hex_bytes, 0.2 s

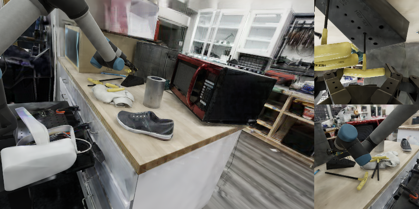R -140 211 1163, 70 54 46, -56 1 83, 76. Camera 325, 7 37 93, 98 -19 0

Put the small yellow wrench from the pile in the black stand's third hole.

800800800800800800000
